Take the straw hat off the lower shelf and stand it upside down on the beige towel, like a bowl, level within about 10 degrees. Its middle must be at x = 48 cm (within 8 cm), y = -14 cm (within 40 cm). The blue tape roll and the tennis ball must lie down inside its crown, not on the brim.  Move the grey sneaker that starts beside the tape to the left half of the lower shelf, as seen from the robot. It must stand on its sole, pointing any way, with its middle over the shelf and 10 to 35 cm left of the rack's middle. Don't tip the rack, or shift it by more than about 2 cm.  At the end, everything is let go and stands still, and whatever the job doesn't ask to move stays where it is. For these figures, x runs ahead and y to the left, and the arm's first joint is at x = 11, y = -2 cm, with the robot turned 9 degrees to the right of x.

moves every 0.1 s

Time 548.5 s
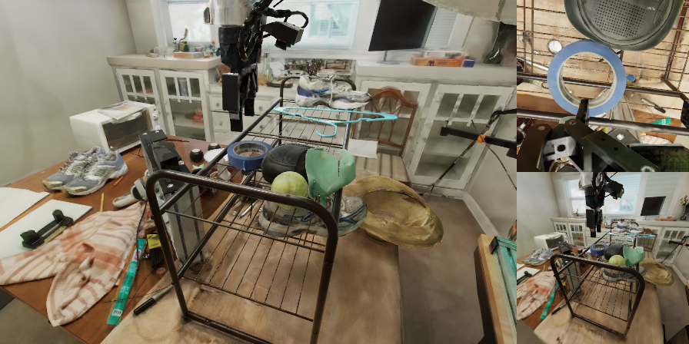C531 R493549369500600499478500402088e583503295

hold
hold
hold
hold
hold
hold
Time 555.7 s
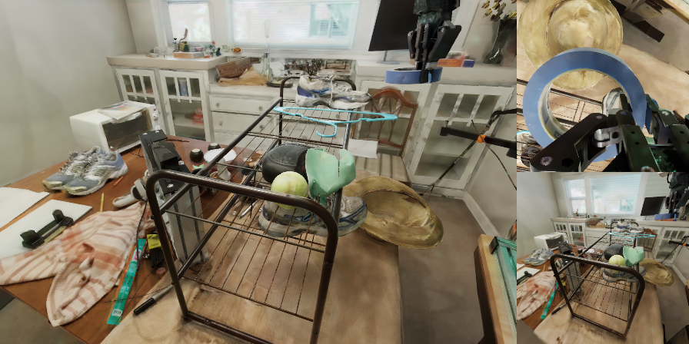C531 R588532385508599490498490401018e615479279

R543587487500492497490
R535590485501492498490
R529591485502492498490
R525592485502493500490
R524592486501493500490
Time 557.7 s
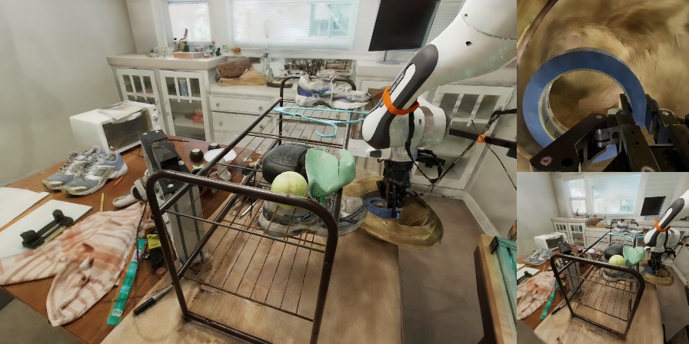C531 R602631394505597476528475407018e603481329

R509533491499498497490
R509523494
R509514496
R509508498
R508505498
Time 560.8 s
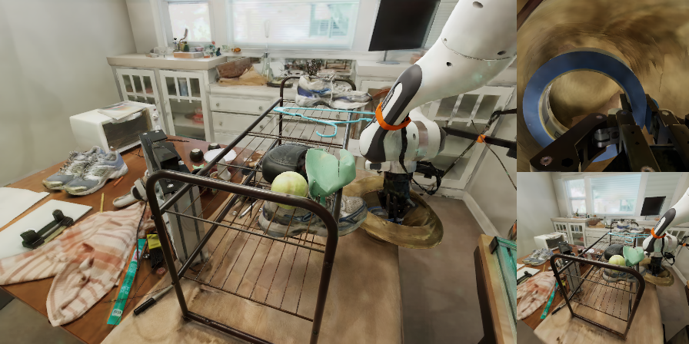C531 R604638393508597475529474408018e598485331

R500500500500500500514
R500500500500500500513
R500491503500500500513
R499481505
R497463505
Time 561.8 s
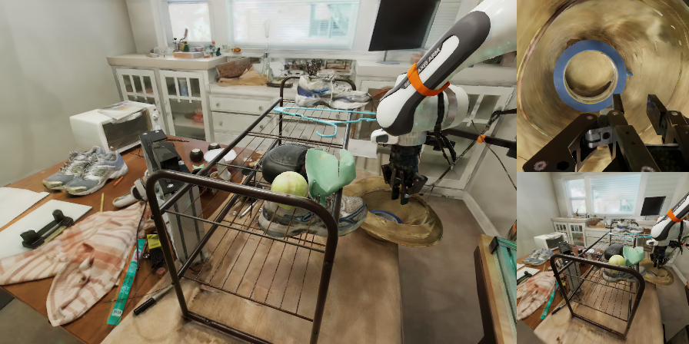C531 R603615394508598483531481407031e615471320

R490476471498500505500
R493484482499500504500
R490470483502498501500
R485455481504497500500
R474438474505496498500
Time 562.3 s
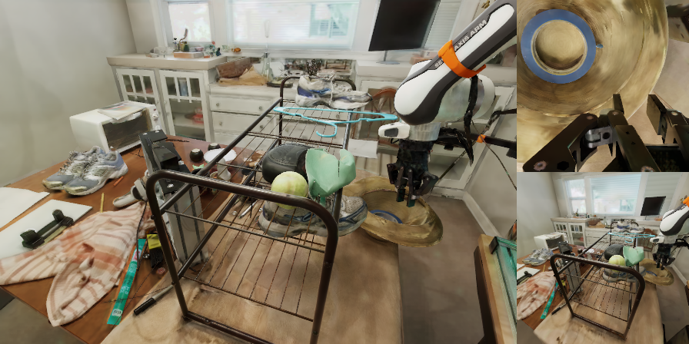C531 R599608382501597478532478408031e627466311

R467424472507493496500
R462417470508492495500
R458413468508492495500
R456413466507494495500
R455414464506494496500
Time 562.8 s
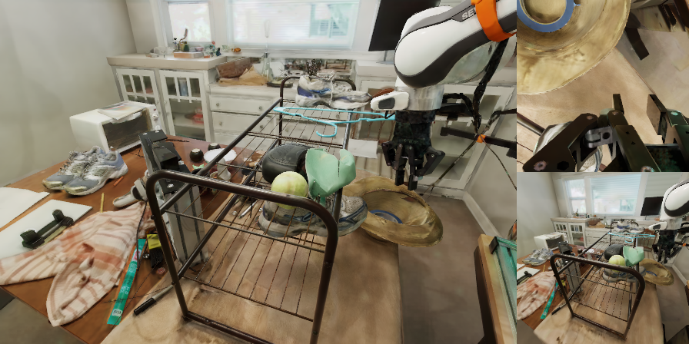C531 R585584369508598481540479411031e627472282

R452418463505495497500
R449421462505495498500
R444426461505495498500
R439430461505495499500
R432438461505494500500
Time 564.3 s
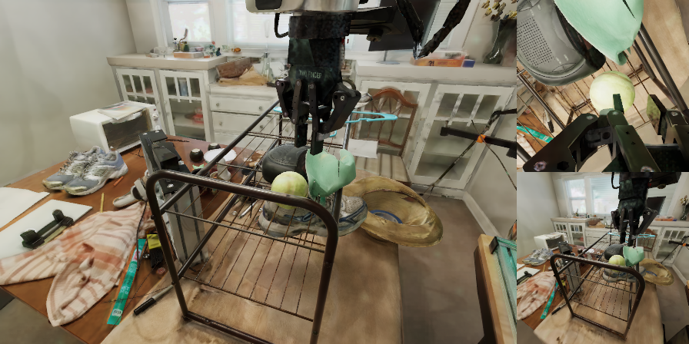C531 R519545337501600499560499420031e620479274

R478493492
R484494493
R487496493
R488496493
R488497493
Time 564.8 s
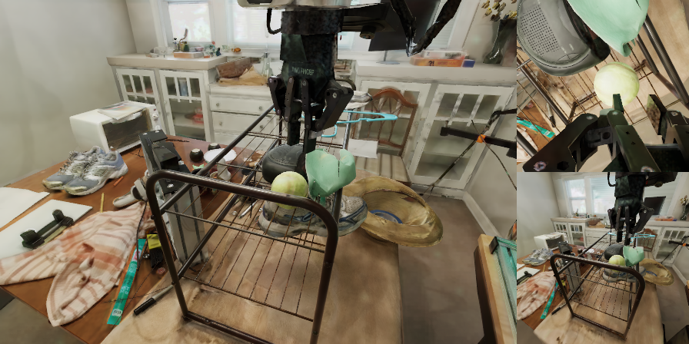C531 R516544337500600499561500421031e619479275

R490497494
R493498497
R497499499
hold
R502500500
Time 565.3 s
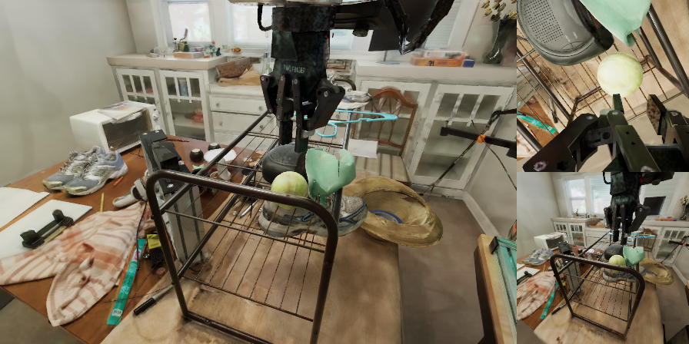C531 R514543336499600500561500421031e618479276

R503501500
R503501499
R503501499
R503501499
R503501499
R503501499
R503501499
R502501499
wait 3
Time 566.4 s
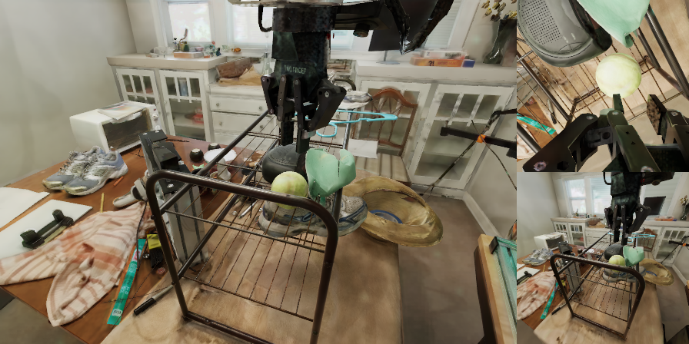C531 R514543335500600500561500421031e618479276

R501510502500500500540
R500520504501500500540
R499537506501500500540
R496551509502500500540
R495558510502499501535
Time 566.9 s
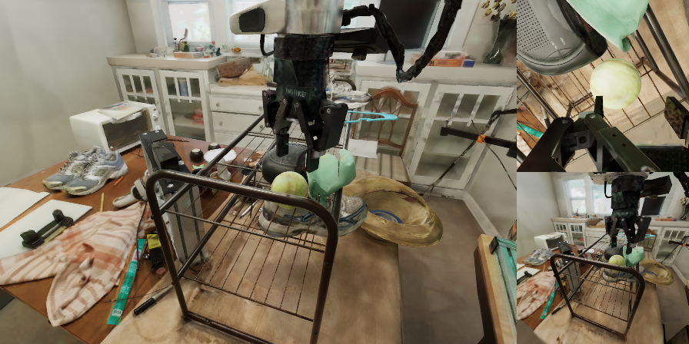C531 R515553335502600497560497420068e617480275

R495558511503499501525
R495547511503498502516
R495536511504498502506e492506497
R494521510504498502500
R494511509503498502500
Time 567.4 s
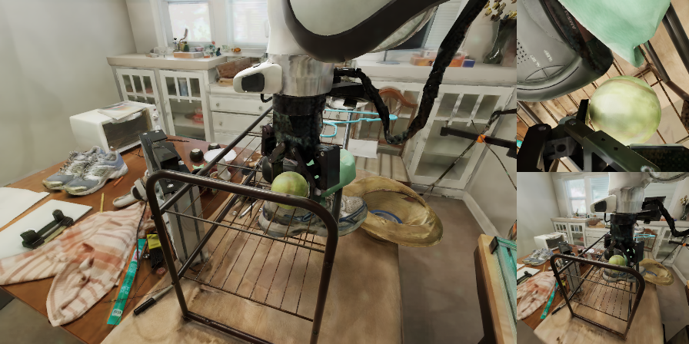C531 R516568335502600498559497419088e615482274

R493505509503498502500
R493503509503498502500
R493503509503498502500
R493503508503498502500
R495503507502498502500
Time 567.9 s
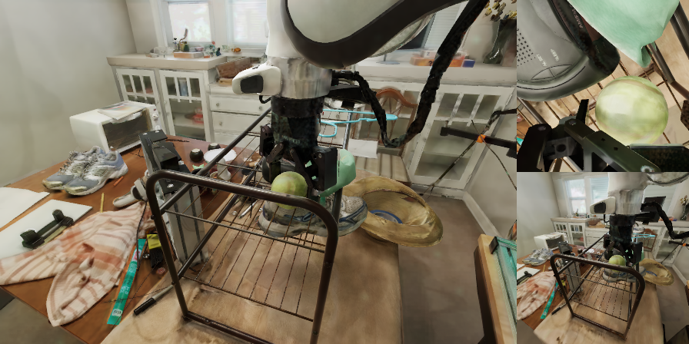C531 R514568336501600499560499420088e614482274

R497502505
R499501503
hold
hold
hold
hold
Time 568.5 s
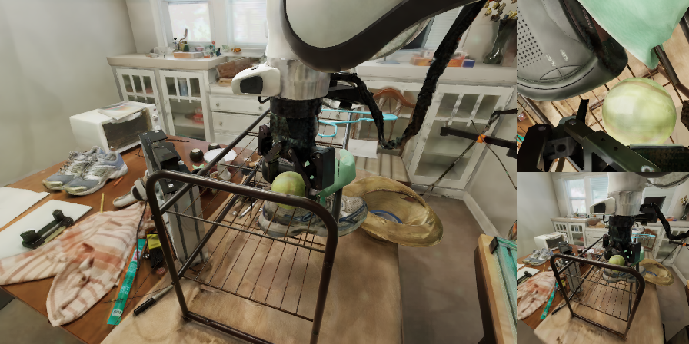C531 R514568338500600500561500421088e614482274

R500500499500500500460
R500500499500500500460
R500500499500500500460
R500500499500500500460
R500500499500500500460
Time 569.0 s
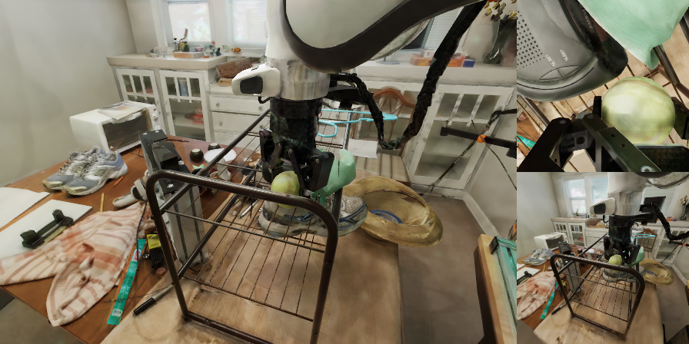C531 R514569338500600500561500421065e614482274

R500500499500500500460
R500500499500500500460
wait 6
R500489499
R500479499
R510460499
R521443500501502500490
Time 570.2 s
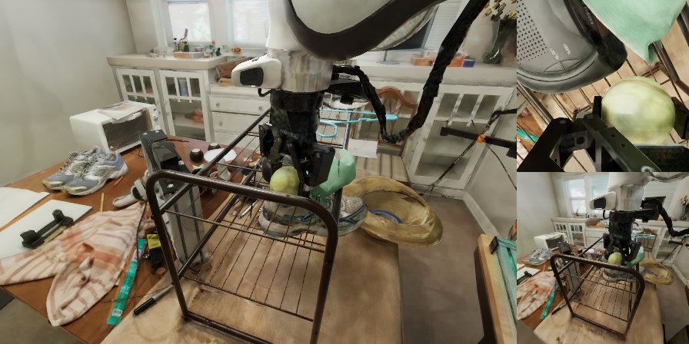C531 R514564337498600501561502421065e617481273

R546438501
R565442503501501498490e557484486
R583464509500499498490e561488483
R593485515498495498490
R598503522497493498490
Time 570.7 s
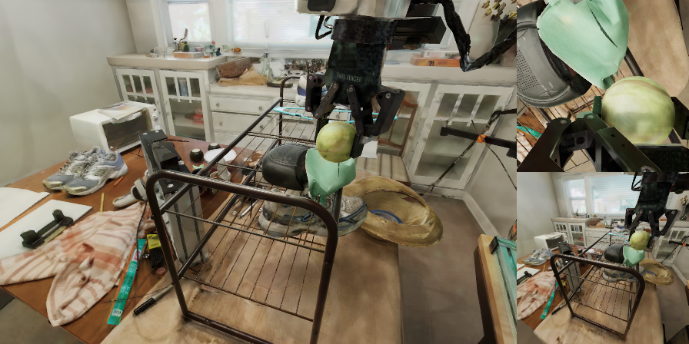C531 R534547339495600500562503422065e634477269

R599512526496491497490
R597521529496492497490
R594527530496493498490
R586539533496495498490
R579547535496497498490
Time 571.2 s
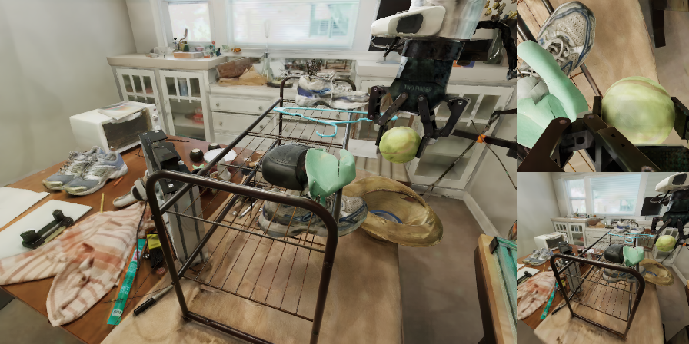C531 R565555351494600492569499427065e645478264

R566558539497500498490
R556565541498503498490
R548570543497505498490e476483530
R543572543496506499490e470476546
R537574543495506500490
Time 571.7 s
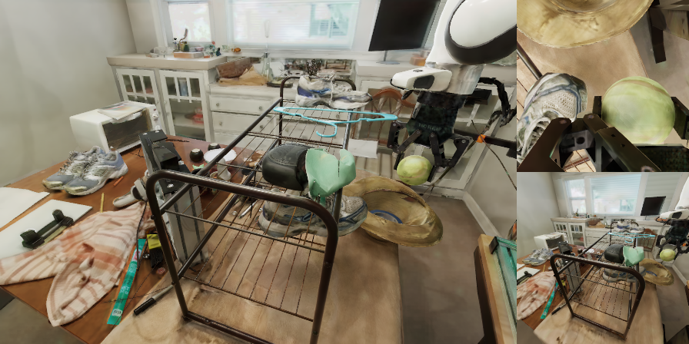C531 R585578366494600493565498424065e641475270

R534575542494506500490
R531576541493506501490
R528577540492506502490
R524576539492505502490
R521574538492504502490
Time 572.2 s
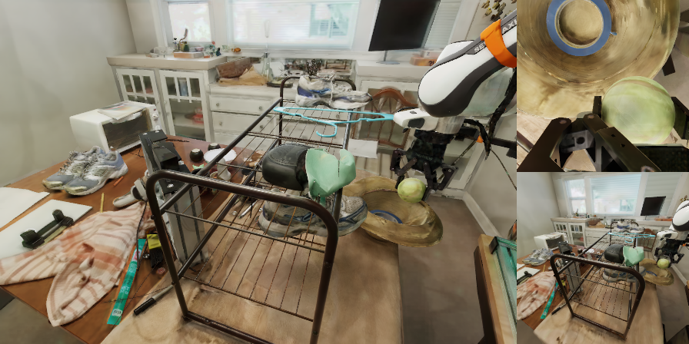C531 R601603382494600492557497418065e634466298

R510565534494502501490
R498555533497501501490
R486543529499500502490
R480534526501499502490
R479530524503498501490
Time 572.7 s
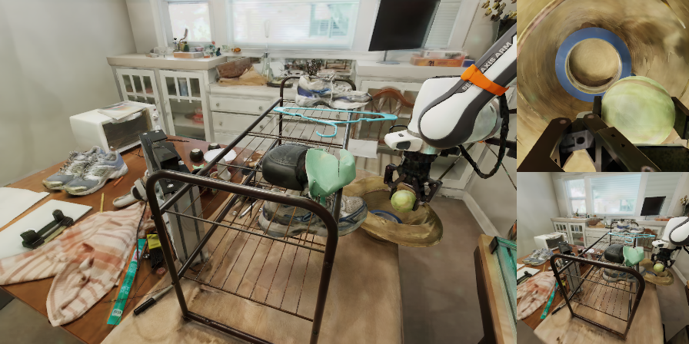C531 R605619394498600494558496419065e642465333

R482528525504498500490e527521566
R485532522504499499490e519524562
R486535519503499499490
R489538513
R491540508
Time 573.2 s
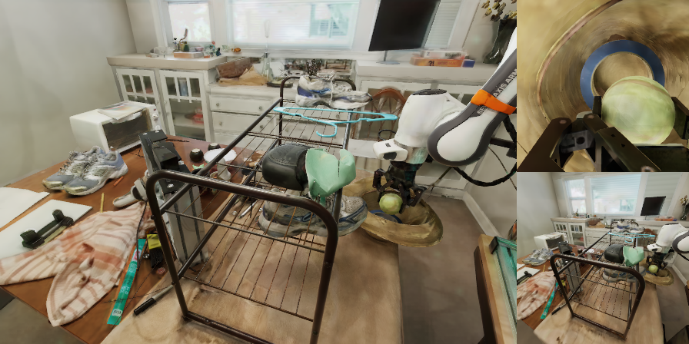C531 R602628401500600501561500421065e648472350

R493537504
R495534503
R496525502e507521531
R497518502e508516523
R498512503
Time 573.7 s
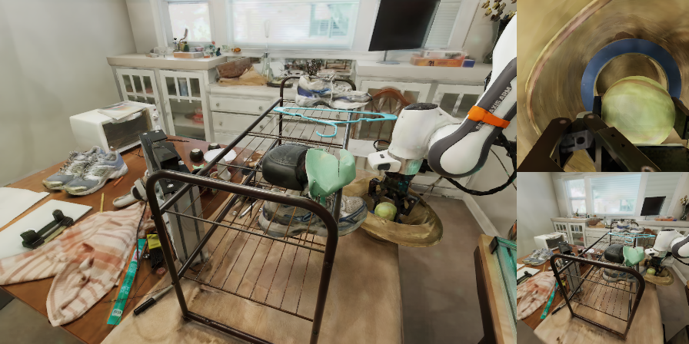C531 R600636401500600500561500421065e648477359

R499508503
R499506502
R500505501
R501505500
R501504500
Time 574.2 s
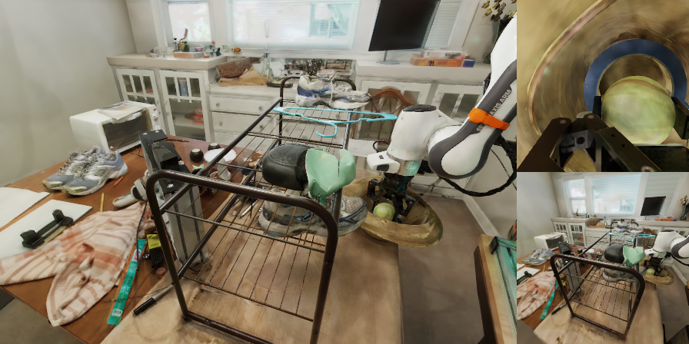C531 R600637402499600500560500420065e649479361

R501503500
hold
hold
hold
R502499500
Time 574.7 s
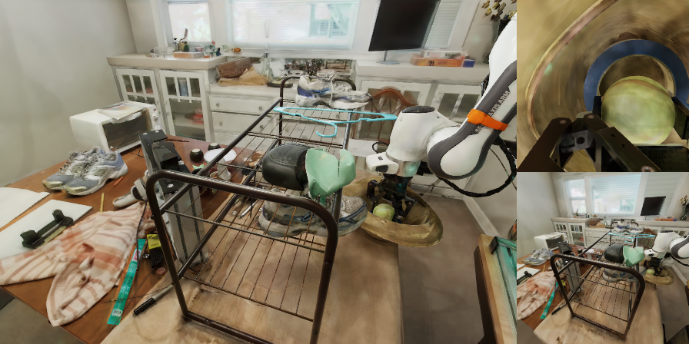C531 R600638402499600499560500420065e649480363

hold
hold
hold
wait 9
R501499500501500500514
R501499500501500500512
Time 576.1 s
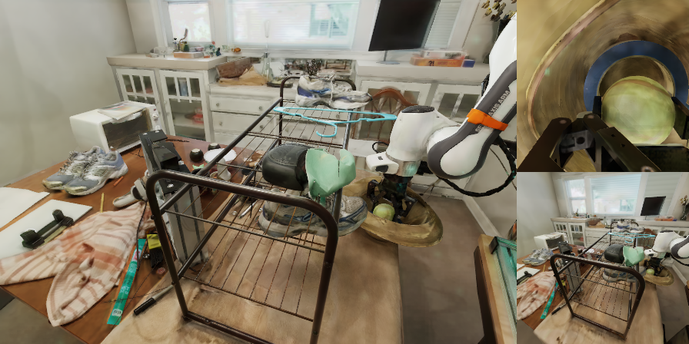C531 R600638402500600499560500420068e650479362

R501489499501500500512
R500478499501500500506
R501460497e510475463
R503445495e507466444
R508438495
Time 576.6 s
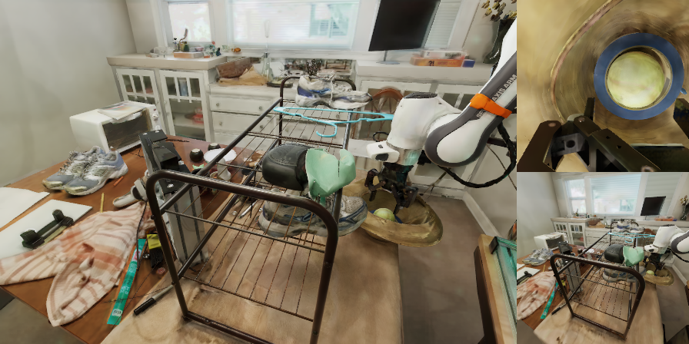C531 R597627403498600500559501419078e650474353

R514437494
R518438492500498497500
R520439491501498496500e419482374
R519437492502497496500e424493376
R515431495504497497500e437502380
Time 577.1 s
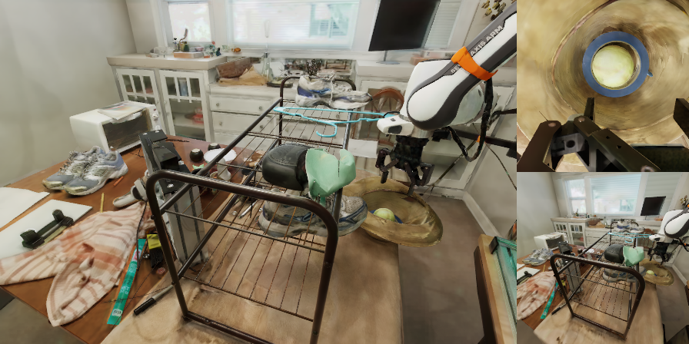C531 R602608400499600495558497419078e638465325

R508436499506497498500
R504448501506497499500
R501469501503497501500
R500485500500498503500
R498496500499499504500
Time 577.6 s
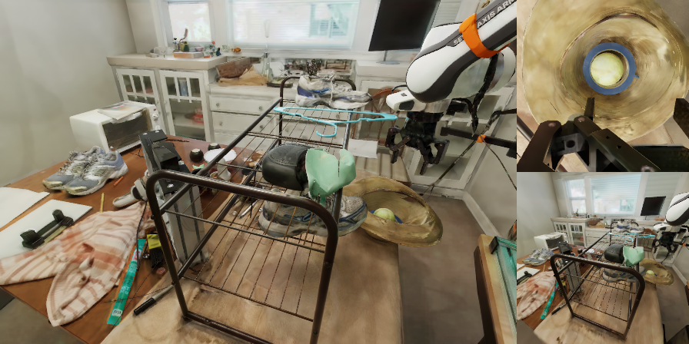C531 R605593400504600502560499420078e627467300

R496500499498499505500
R495501499498499505500
R494501499498498505500
R495501499498499504500
R496502499498499503500
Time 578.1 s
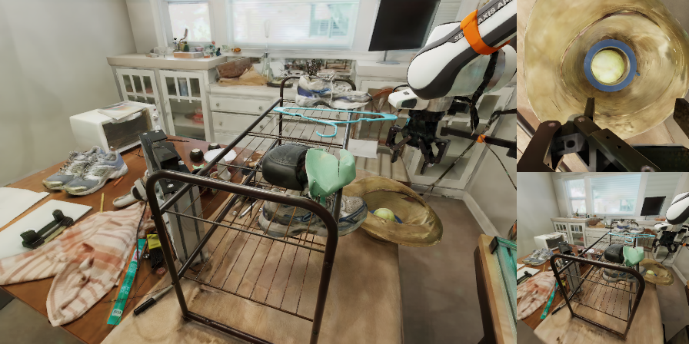C531 R604593400501600501560500420078e627467300

R496502500
R497502500
R497501501
R498500501
R498499502
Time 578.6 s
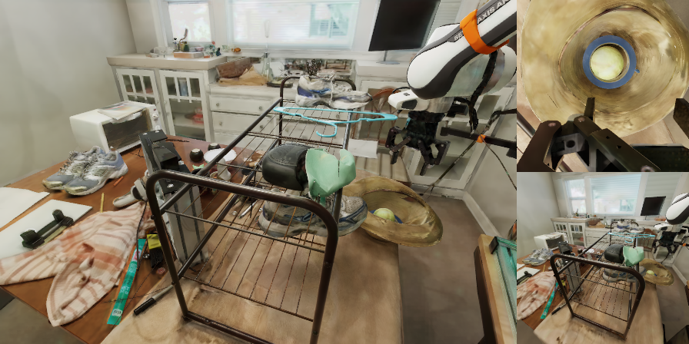C531 R604593400500600499560499420078e628466301

R498498502
R499498502
hold
hold
hold
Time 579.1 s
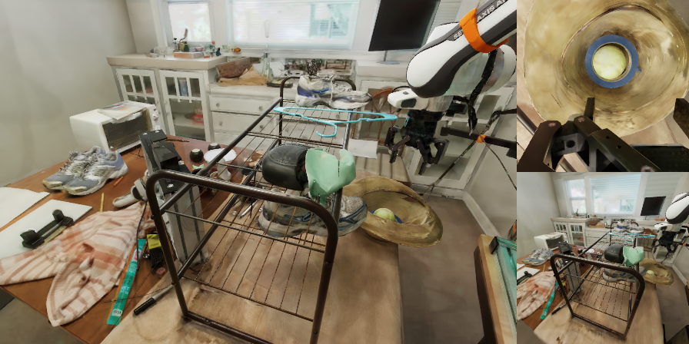C531 R603593400500600499561500420078e628466301

hold
hold
hold
hold
hold
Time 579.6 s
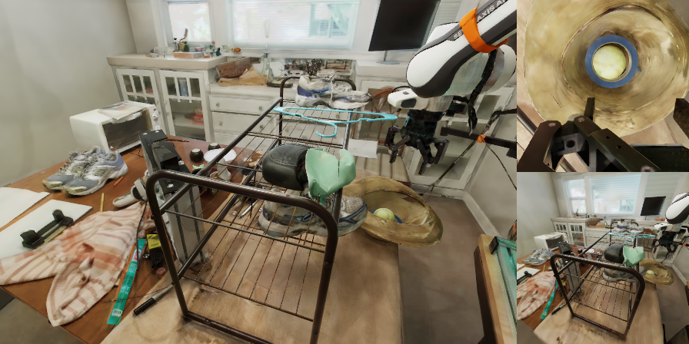C531 R603593400500600499561500420078e628466301

hold
hold
hold
hold
hold
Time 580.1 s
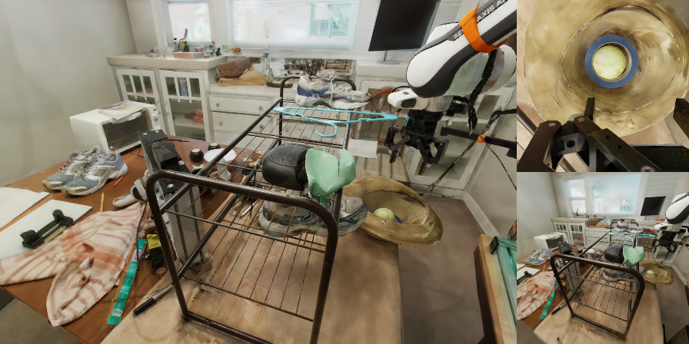C531 R603593400500600499561500420078e628466301

done
